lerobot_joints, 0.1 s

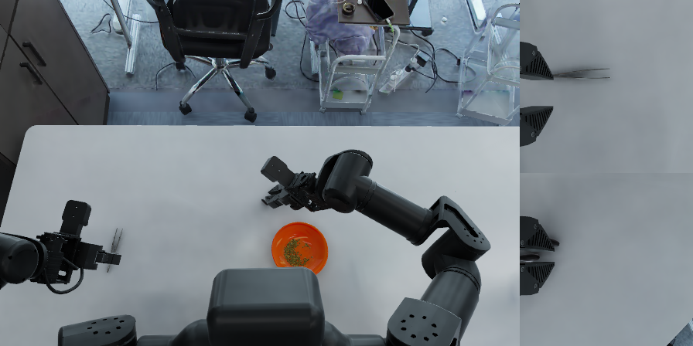R joints -51 -41 60 -111 -67 69 -6, 445 -45 23, 25 40 -88, 85 -52 0, 13. L joints -36 116 -53 -135 115 47 17, 261 380 94, 18 -8 -98, -22 -97 4, 31. Camera 11 3 1150, 41 -1 -91, -2 -100 0
{"right_j1.pos": -50.7, "right_j2.pos": -41.3, "right_j3.pos": 59.9, "right_j4.pos": -111.2, "right_j5.pos": -67.4, "right_j6.pos": 68.9, "right_j7.pos": -5.9, "right_grip.pos": 12, "left_j1.pos": -36.3, "left_j2.pos": 116.4, "left_j3.pos": -53.4, "left_j4.pos": -135.4, "left_j5.pos": 114.6, "left_j6.pos": 46.6, "left_j7.pos": 16.8, "left_grip.pos": 29}

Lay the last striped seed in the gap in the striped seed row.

{"right_j1.pos": -50.7, "right_j2.pos": -41.5, "right_j3.pos": 60.3, "right_j4.pos": -111.2, "right_j5.pos": -66.6, "right_j6.pos": 68.3, "right_j7.pos": -4.7, "right_grip.pos": 21, "left_j1.pos": -32.2, "left_j2.pos": 112.6, "left_j3.pos": -53.7, "left_j4.pos": -129.9, "left_j5.pos": 115.0, "left_j6.pos": 46.7, "left_j7.pos": 20.7, "left_grip.pos": 28}
